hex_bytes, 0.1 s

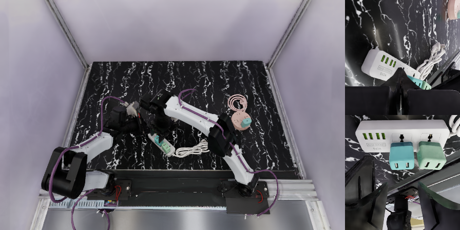R -83 839 369, -4 100 -4, 71 0 -70, 48. L -116 875 421, 71 54 46, 67 -73 -17, 0. Camera 955, -1 87 50, 100 2 0

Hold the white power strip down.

80080080080080080073A7FF806800800800800FFF
